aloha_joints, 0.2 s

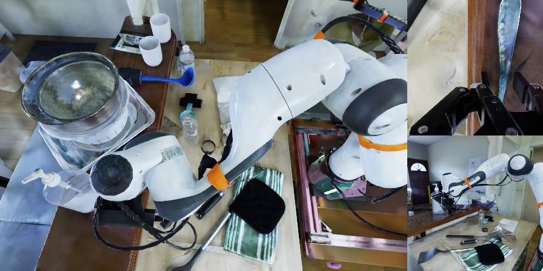R joints -9 31 30 -90 -34 121 123, 702 156 176, 19 -18 -97, 98 4 18, 36. Camera 475 308 862, 4 -45 -89, -100 -9 0
[-0.148, 0.539, 0.532, -1.576, -0.595, 2.116, 2.144, 0.41]

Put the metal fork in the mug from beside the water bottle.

[-0.142, 0.550, 0.527, -1.574, -0.609, 2.142, 2.171, 0.00]
